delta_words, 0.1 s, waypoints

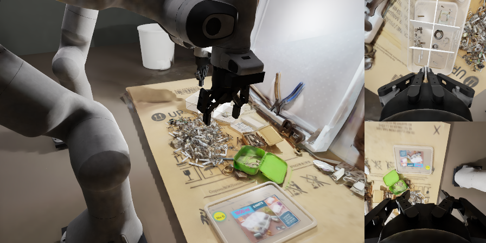R 108 345 570, -3 100 -1, -90 -3 -44, 85. L 105 520 1243, 0 100 2, -50 2 -87, 6. Camera 647, 0 53 85, 100 0 0

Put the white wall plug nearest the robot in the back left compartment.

L right 30 down 27 away 21 tipnear 1 cw 2 tipleft 1 close 6
